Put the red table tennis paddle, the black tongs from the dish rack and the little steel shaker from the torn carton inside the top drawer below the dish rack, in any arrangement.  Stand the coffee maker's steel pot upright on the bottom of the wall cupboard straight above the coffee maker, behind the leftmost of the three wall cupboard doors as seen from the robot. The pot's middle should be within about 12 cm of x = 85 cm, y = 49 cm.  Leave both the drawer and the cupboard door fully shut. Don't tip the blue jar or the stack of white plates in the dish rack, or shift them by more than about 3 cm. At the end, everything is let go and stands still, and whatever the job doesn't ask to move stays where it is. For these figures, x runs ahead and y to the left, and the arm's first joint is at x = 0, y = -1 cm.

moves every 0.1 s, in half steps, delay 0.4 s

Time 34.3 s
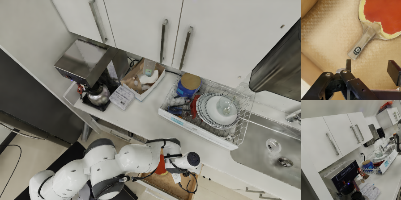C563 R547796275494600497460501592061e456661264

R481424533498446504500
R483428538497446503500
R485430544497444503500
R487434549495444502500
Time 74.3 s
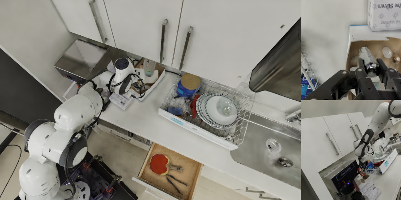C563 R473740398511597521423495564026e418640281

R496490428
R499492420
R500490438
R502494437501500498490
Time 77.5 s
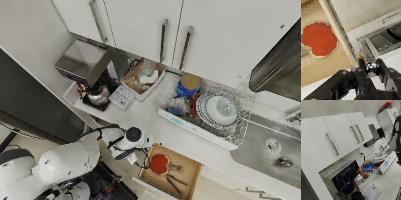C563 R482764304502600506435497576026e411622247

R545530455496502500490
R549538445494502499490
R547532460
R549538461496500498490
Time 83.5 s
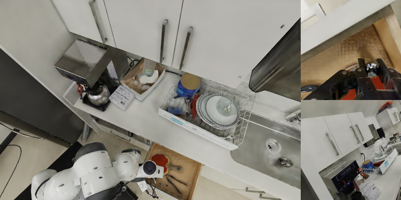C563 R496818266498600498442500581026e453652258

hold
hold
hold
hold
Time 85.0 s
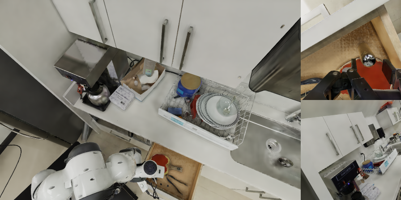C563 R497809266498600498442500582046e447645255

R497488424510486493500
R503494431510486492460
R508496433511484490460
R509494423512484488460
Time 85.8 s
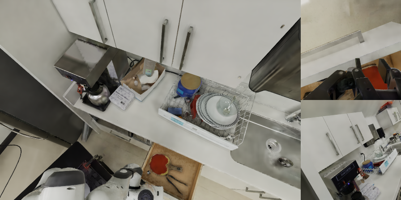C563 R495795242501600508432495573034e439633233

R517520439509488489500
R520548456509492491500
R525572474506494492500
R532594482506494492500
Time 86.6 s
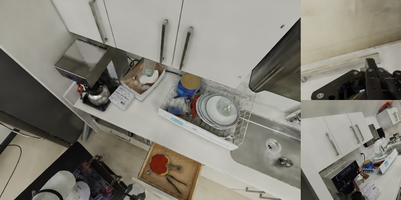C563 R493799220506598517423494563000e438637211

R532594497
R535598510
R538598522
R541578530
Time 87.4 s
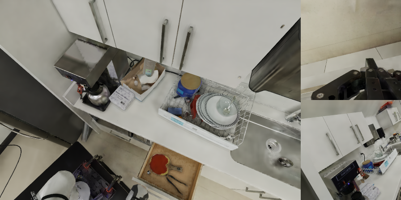C563 R496819221506598520422492562000e452655201

R533518528497506497500
R538518546497506497500
R549516566499506497500
R557516588500502496500
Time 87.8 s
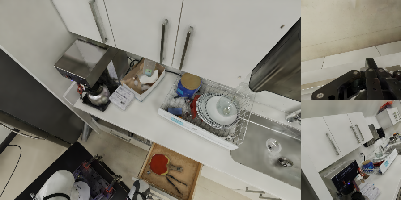C563 R499825228506598521420493560000e457661204

R564518602501498494500
R565518604503496493500
R565518604504496491500
R563518603506496492500
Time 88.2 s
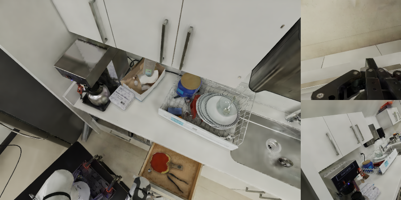C563 R502825233506598520420493560000e459661209

R563518603506494492500
R564516606509494491500
R565516609509494491500
R566516611509494491500
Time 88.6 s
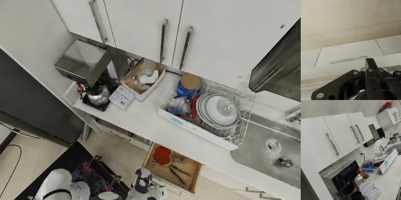C563 R507825244507598520417494556000e462662216

R565516613509494491500
R567516614508492493500
R567516614508492493500
R565516613508492493500
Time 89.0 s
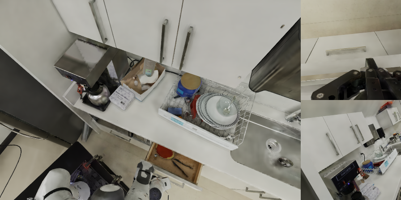C563 R513825259509597523414496550000e464665223

R565516613508492493500
R563518612510492493500
R549518584507496494500
R548518579506500496500
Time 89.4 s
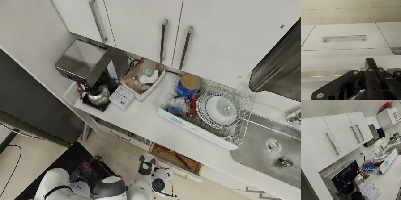C563 R520825273511596526410498544000e466668229

R543518570505502498500
R538518561
R537518559
R535518553
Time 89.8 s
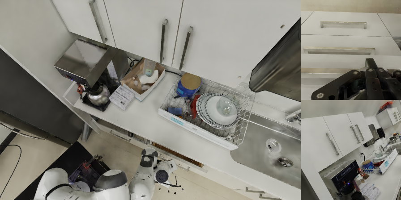C563 R525824285512595529408499539000e467671235

R531518543
R527518537
R525518531
R524520529
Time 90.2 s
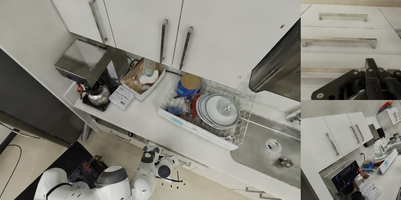C563 R529824293512594531408499539000e468673239

R524520529
R524520529
R525520531
R523520526
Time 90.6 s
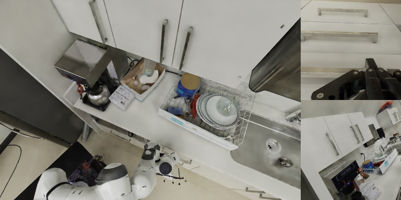C563 R530824297512594532408499539000e468674241

R521520521
R519520515
R518518515
R516518514
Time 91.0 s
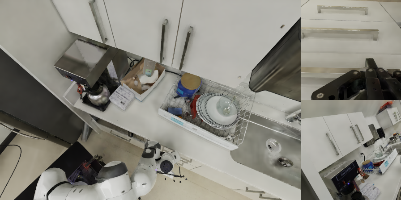C563 R531824299512594532408499539000e468675243

R513512515
R510508516
R509504515
R508500512
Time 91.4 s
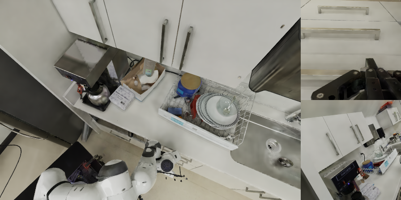C563 R533825300512594531408499540000e468676244

R508500512
R508498512
R508498512
R500486496
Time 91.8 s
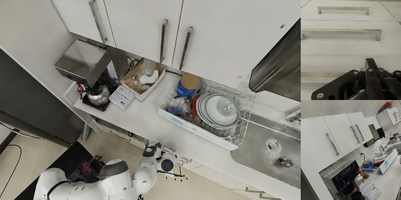C563 R533827300512594531408499540000e468678245

R492474479
R482446459
R468418439499504497500
R455378449498512499500
R443348465495520502500
R438330487493526506500
R440370492493520506500
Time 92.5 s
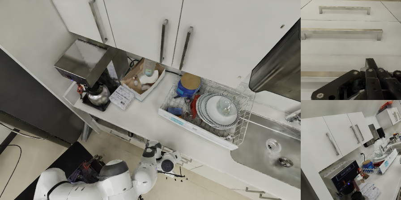C563 R534826299513594531408499540000e468677244

R437372493492520507500
R435374492490522507500
R434364494490524507500
R429354507492522507500
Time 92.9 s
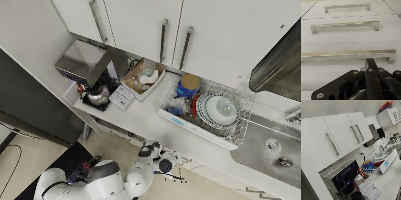C563 R533807298517594530413500549000e462661243

R424348518493520506500
R416354525496514505500
R412364528497510503500
R408376533499504502500
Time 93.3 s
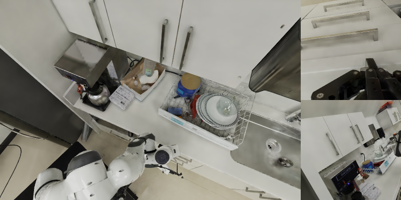C563 R528789304518595526418500557000e450646250

R407386535499498502500
R407396539500494500500
R408402544500492500500
R407408550503488499500
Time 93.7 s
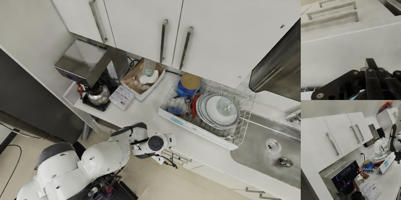C563 R520767315519595525421499561000e433633254

R407410554503486497500
R408414557503484497500
R409416560503484497500
R411416560503484497536
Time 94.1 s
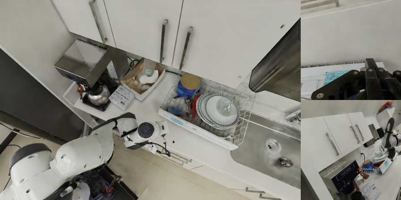C563 R510751326519594528419498559000e421626252

R416416563503484497536
R420414565504484495532
R425414567504484495524
R427414568504484495515
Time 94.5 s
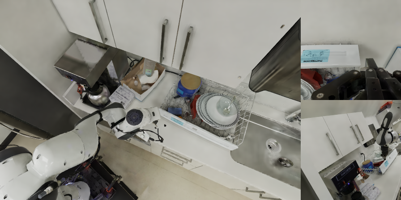C563 R496735343518592534414497551002e410622249

R427414568504484495507
R430414567507484494500
R433412566507486494500
R433410564507486494500
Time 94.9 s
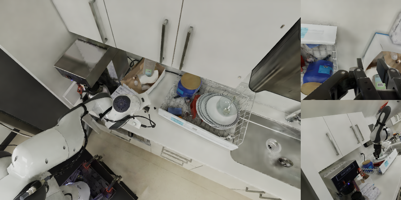C563 R485722356517590540410497544029e404620247

R434408562509488495500
R432406561510488493500
R433406560511490494500
R435404556512490492500
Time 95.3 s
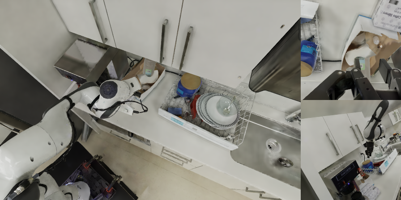C563 R471705372515587547406498534036e399619246

R437402552514492493500
R438400549517494492500
R439398547519494493500
R441394543521496492500
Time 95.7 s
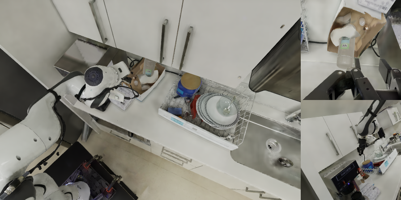C563 R459688385514582555404498528036e396619245

R442392544524498491500
R443390542524498491500
R444392545524498491500
R444392545524498491500
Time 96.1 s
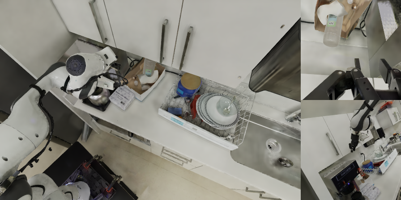C563 R449672394514576563403498523036e394619244

R445392548526498492500
R470430532519500493500
R494470517509502495500
R515500507
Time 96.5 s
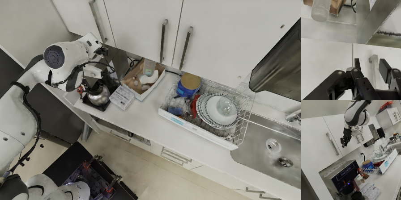C563 R435651403514565574402498520036e391618243

R523514504
R523516504
R523516504
R519514502
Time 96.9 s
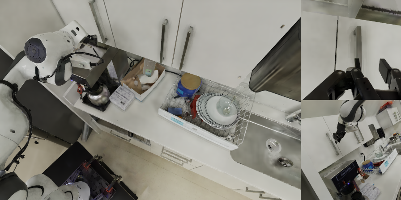C563 R427638408514558580402498519036e390618244

R513510500
R505506498
hold
R497500497
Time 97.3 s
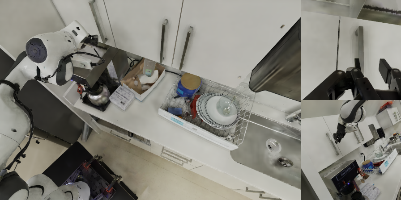C563 R429639408515558580402499520036e391618244

R498500495
R500500496
R501500494
R501500494
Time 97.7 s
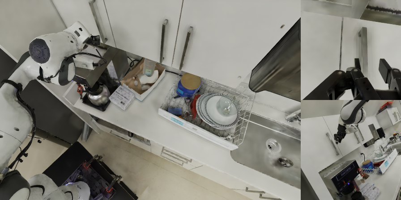C563 R430639409516558580402499520036e391618245

R500500496
R500500496
R500500496
R500502496
R500502496
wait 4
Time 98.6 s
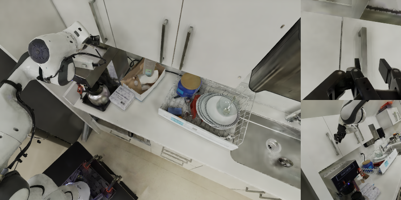C563 R430639408516558580402500520036e391618245

hold
R502508514
R504518526
R507532547
R509546568
R510552584
R512552594
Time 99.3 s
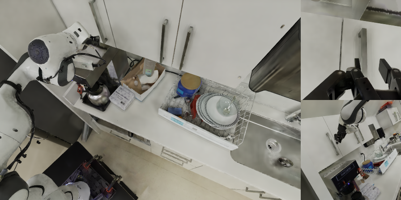C563 R430640408517558580402500520036e391618245

R515544593504498506500
R514536590504498506500
R509520572504498506500
R503508556504500506500
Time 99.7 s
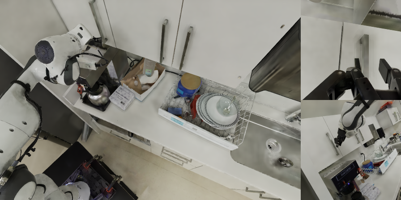C563 R431647413518558579402502520036e394619249

R496498542
R492494532
R491494524
R494496522
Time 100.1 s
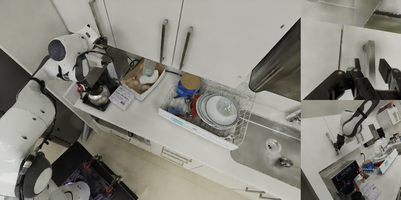C563 R434654422517558579402502520036e401622257

R495498520
R495498520
R496500518501500503464
R500502513499500502464
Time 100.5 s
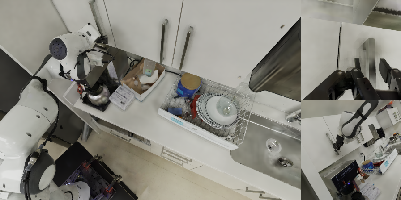C563 R434653424517558580402501520036e402623259

R503502508500500500467
R504500502498500499477
R498500499498500499486
R494500495498500499486
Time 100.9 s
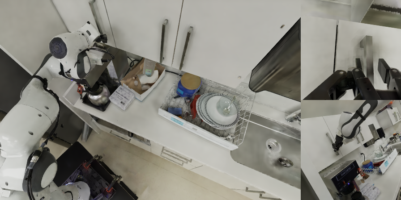C563 R433653426516557580402500520028e403623260

R494500495498500499486
R494500495
R494500495
R495500496
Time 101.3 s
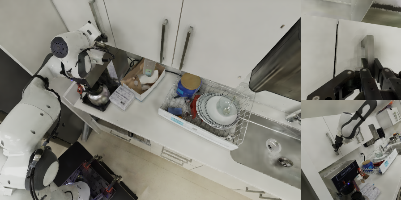C563 R433653427516557581402499520015e403624261

R494500495
R495500496
R495500496
R489500486
R483500479
R474500462498504499490
R461500445
R445500424500508500490
R431500409500510500490
R432500412501508498490
R424498412502508496490
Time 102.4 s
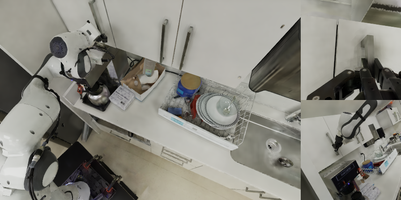C563 R433653426517557580402499521015e402623260

R416498413503508497490
R417498418506508496490
R409498421508506497490
R403496423509506495490
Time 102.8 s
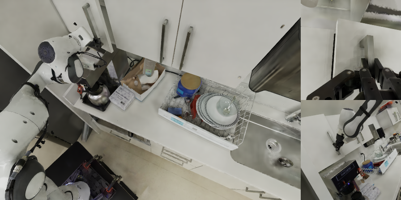C563 R427653417521559578403499526015e396620252

R404496430511506494490
R400496435511506494490
R398496440514506493490
R403496447514506493490
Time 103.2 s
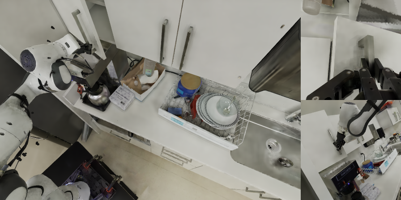C563 R418653407525558577405499532016e388618243

R402496455515506491490
R399496461513506491490
R406494466513506491490
R405494472512506492490
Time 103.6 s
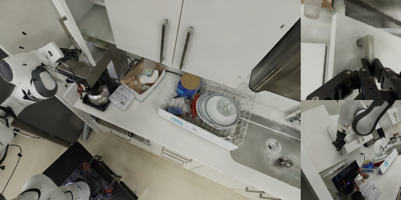C563 R405653398530556578407499536017e379619233

R405494476512508492490
R413494482512508492490
R418496487511510490490
R431496493509510491490
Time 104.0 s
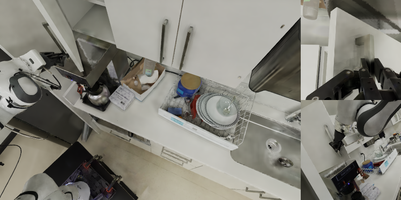C563 R391653392534552579408499540017e368621226

R444496497509510491490
R460496497506510492490
R479496497504508491490
R486496498503508493490
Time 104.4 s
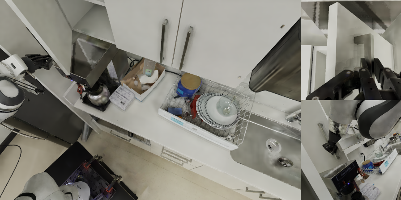C563 R376653389536548580410498543017e360624222

R487496499503508493490
R486496498503508493490
R483496499503508493490
R483496499503508493490
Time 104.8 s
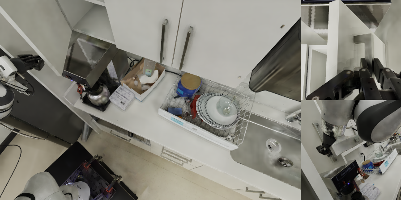C563 R368653389538546580410498544017e355627222

R483496499502508495490
R483496499502508495490
R487496499502506495490
R492496498502506495490
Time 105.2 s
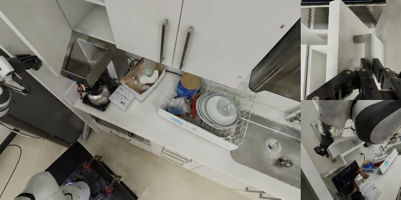C563 R365653389540546579411498546016e353627222

R497496497501504494490
R499496497501504494490
R501496498501504494490
R501496498501504494490
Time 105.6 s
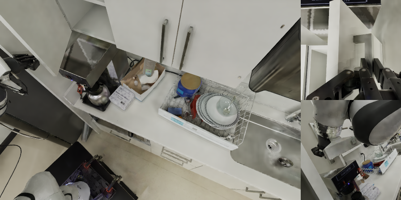C563 R363653389541546579412498547016e352628222

R501496498501504494490
R501496498501504494490
R501496498501504494490
R501496498501504494514
R501496498501504494509
R501496498501504494509
R501500498501504494500
R504506500
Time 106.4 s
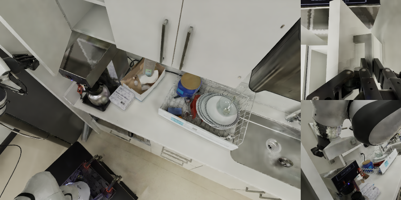C563 R363653389541546579412498548016e352628222

R509510504
R511508505
R507506503
R501504503
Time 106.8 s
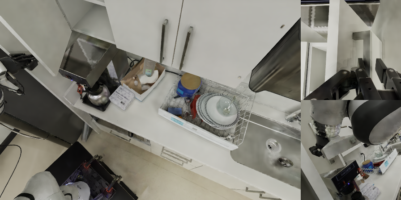C563 R362651388543544579412499548025e351629222

R497502501
R496502500
R491500491
R486500483
